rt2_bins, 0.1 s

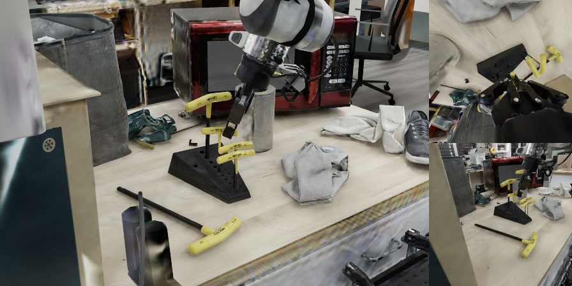R 516 142 122, 17 34 -93, -70 70 13, 12. Camera -276 772 533, 74 -55 -40, -60 -80 0

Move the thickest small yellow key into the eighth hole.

0 128 127 134 128 128 127 255
